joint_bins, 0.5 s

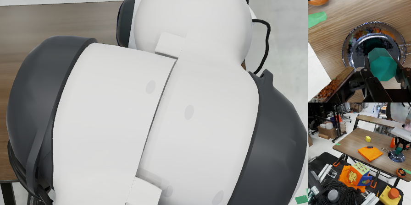R joints -21 36 5 -110 -7 146 7, 601 -174 66, 0 -1 -100, 32 95 -1, 38. Camera 88 -87 930, 47 0 -88, 1 -100 0

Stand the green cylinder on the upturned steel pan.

128 132 128 130 127 130 128 0
